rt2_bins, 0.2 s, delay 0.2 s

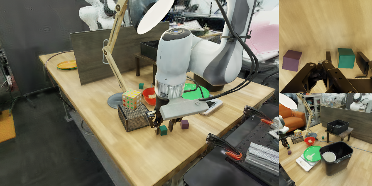R 343 220 19, 8 -4 -100, 37 93 0, 49. Camera 29 567 434, 69 -53 -49, -61 -79 -2

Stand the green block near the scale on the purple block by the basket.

0 128 128 128 128 128 128 111
